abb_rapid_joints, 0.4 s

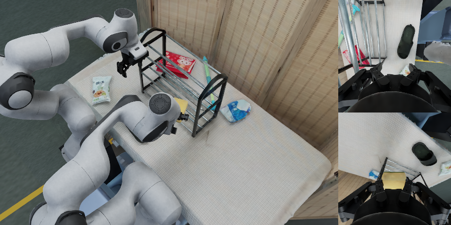R joints -2 -70 37 -169 46 126 108, 297 -70 309, 41 19 -89, -45 89 -2, 56. L joints -1 -40 1 -153 1 112 45, 330 252 303, -2 1 -100, -100 2 2, 85. Camera -145 -490 1299, 37 38 -85, 72 -70 0
T_ROB_R: MoveAbsJ [-2.1,-69.9,36.5,-169.0,45.9,125.9,107.7], vmax, fine, tool0;
T_ROB_R: g_MoveTo 56.1;
T_ROB_L: MoveAbsJ [-0.7,-40.0,0.9,-152.7,1.1,111.6,45.2], vmax, fine, tool0;
T_ROB_L: g_MoveTo 84.9;

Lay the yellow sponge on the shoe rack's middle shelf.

T_ROB_R: MoveAbsJ [-4.3,-54.8,47.8,-165.2,56.6,141.3,105.7], vmax, fine, tool0;
T_ROB_R: g_MoveTo 46.5;
